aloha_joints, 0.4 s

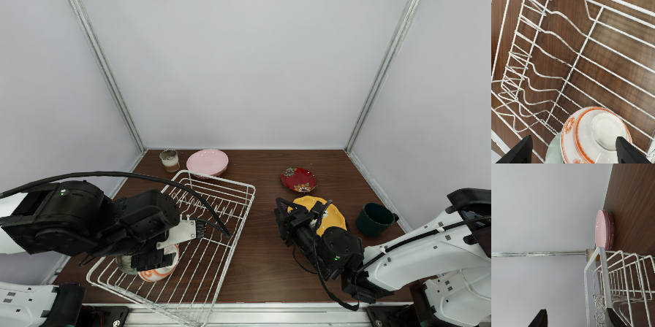R joints 71 94 22 71 43 92, 228 -91 163, 88 47 -1, -1 0 -100, 44. L joints -72 68 58 -62 -22 14, 136 187 163, 44 -16 -88, -89 -16 -42, 68. Camera -87 6 582, 77 0 -63, 0 -100 0
[-1.264, 1.185, 1.016, -1.085, -0.387, 0.245, 0.73, 1.242, 1.642, 0.376, 1.245, 0.750, 1.598, 0.47]

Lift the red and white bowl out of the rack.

[-1.359, 1.140, 0.950, -1.124, -0.409, 0.271, 0.73, 1.242, 1.642, 0.376, 1.245, 0.750, 1.598, 0.47]
